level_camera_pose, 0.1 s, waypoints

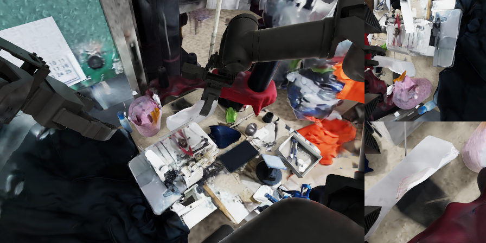R 87 587 461, -20 98 1, 16 2 99, 76. L -175 331 225, 32 90 31, -70 0 72, 88. Camera 699, 0 83 55, 100 0 0
R522647365480598501516502599076 L456583306532590531430500572088

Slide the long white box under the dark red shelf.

R523647365480598504531502595081 L456583306532589531431500572088
